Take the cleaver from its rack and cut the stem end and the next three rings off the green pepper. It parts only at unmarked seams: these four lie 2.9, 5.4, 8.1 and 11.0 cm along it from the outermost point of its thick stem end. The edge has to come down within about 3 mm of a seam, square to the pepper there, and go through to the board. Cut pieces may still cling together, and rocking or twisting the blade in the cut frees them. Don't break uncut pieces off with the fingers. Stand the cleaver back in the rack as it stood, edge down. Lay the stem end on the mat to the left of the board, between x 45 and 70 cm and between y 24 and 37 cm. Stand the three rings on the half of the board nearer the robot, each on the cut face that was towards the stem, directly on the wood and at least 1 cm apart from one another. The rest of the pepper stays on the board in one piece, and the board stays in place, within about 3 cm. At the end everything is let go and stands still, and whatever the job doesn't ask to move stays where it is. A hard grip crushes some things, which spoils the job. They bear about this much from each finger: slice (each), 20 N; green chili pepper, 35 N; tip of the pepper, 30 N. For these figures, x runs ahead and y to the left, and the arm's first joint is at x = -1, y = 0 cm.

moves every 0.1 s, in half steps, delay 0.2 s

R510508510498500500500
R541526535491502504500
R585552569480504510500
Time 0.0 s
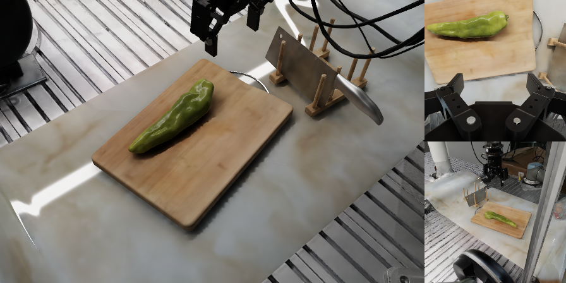C553 R509624395499600498427498432087

R636576604471508520500
R682596628465512529500
R655578604472510526500
R674582607474512532500
R680578599479514537500
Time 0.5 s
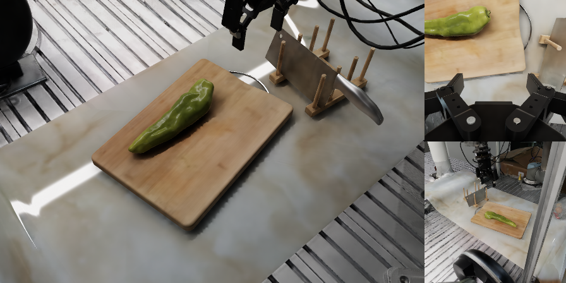C553 R526633408491599486425484435087

R681572591481516538500
R655558574486514533500
R612540550492510524500
R569524529495506515500
R538514515498504509500
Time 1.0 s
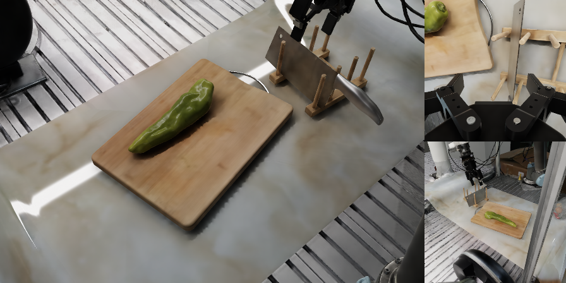C553 R550644421473594478426465443087

R518506507
R509504502
R504502501
hold
hold
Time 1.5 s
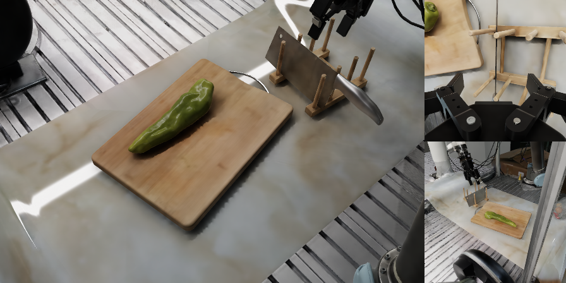C553 R555645423469592477426462445087

hold
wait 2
R493510497500500500460
R491522496500500500460
R489532494500500500460
R486540492
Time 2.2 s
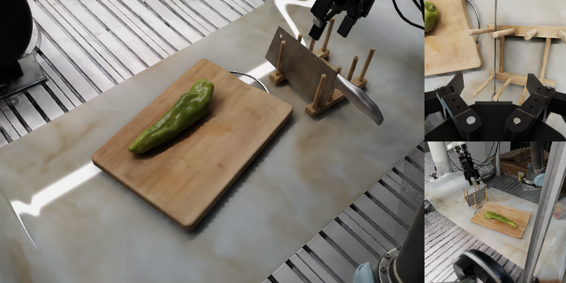C553 R555646423469592477426462445087

R484542491500498500460
R484544491500498500463
R484544491500500500477
R484546491500500500477
R484546489500500500485
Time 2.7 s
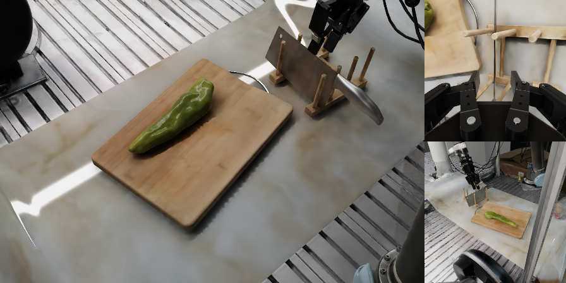C553 R553652422469592477426461445040

R484546489
R488534492
R491524496
R495514497502500500476
R496506499502500500476
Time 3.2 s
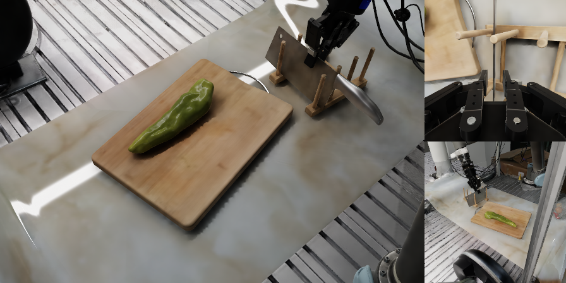C553 R551658420469592477426461445024

R498504500502500500476
hold
R498498500500500500486
hold
R505458505
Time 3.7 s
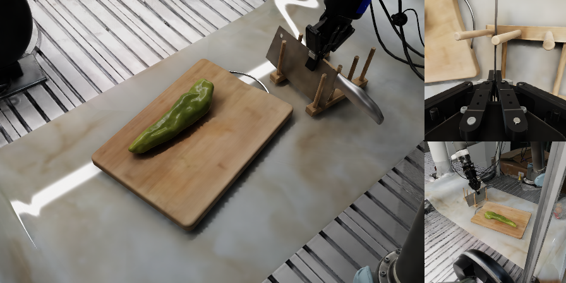C553 R551659420469592477426462445004

R512418508
R514378511
R514352511
R514338509
R512332508
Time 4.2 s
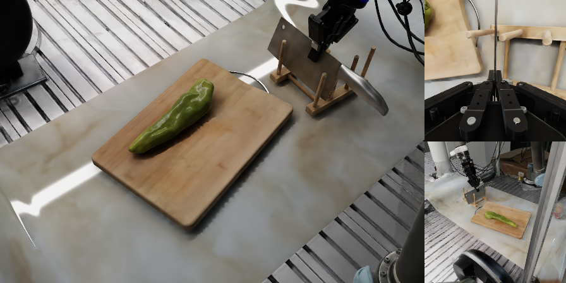C553 R552650421469592477426462445004

R509370504
R507410503
R504448501
R504474501
R502488502
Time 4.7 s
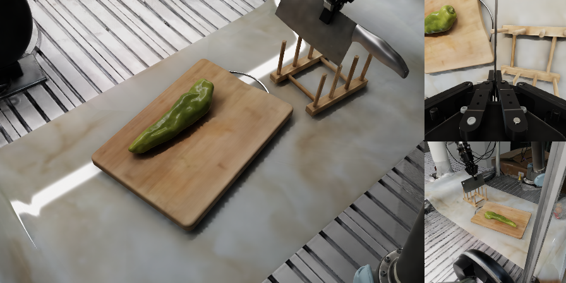C553 R553630422469592477426462445004

hold
R500506500
R500510500
R500510500
R500510498
